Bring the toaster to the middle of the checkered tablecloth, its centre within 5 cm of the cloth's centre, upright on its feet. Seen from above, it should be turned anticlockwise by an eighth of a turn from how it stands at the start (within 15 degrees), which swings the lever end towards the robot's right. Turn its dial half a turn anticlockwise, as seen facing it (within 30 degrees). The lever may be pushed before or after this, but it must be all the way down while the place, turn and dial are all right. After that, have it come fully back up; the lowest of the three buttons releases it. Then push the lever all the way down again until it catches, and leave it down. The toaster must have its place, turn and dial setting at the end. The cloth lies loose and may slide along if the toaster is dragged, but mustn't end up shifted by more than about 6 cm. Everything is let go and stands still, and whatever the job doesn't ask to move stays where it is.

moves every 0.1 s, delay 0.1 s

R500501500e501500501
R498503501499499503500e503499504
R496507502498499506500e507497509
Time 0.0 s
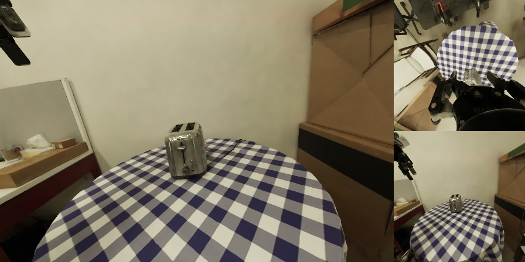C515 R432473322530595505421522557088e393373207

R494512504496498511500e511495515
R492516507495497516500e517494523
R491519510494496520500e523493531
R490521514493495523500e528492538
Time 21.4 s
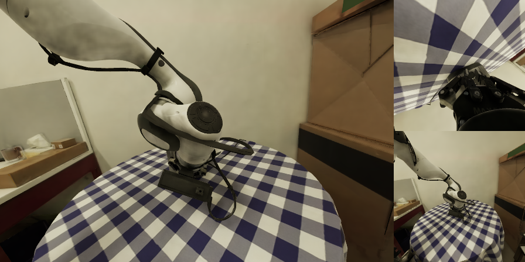C515 R478570375473573563409459508025e426434300

R503500500499498477490
R503500500499498477490
R503499500499498477490
R503499500499498477490
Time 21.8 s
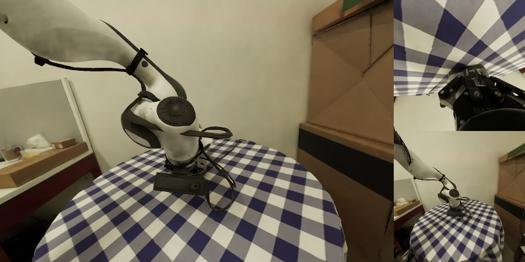C515 R479571375488578562402481506025e417433302

R503499500500498477490
R503499500499498477490
R504499500499497477490
R504499500499497477490
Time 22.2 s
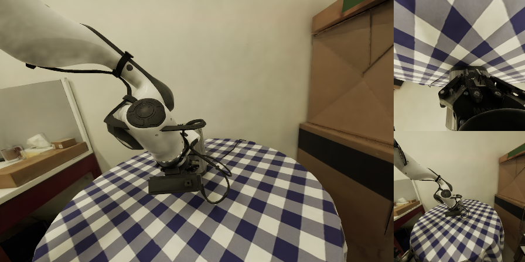C515 R479571375504579562400502505025e409434302

R504499500499497476490
R504499500498497477490
R504499500498497478490
R505499500498497481490
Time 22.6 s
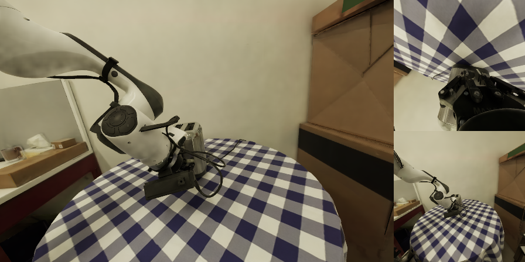C515 R479570375519576562403522503025e400438303

R506499500498497483490
R506499501498497488490
R506499501498498491490
R506499501498498494490e492509499
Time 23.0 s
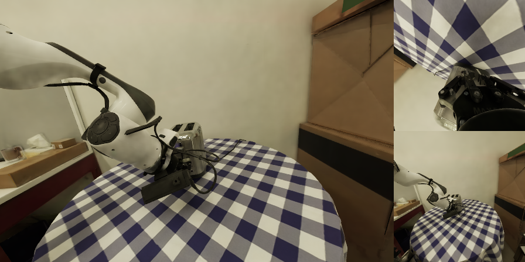C515 R479570375527574562406533502025e392442303

R506499501498498495490
R505499501498498495490
R505499501498498495490
R505500501498499496490
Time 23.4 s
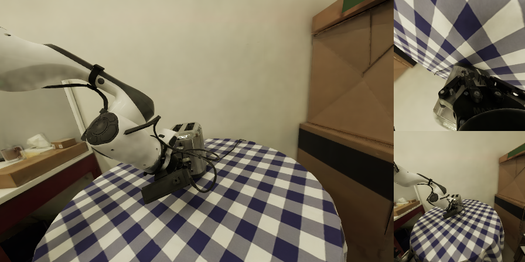C515 R480570375528574562406535501025e391443302

R504500501499499497490
R503500501
R502500501
hold
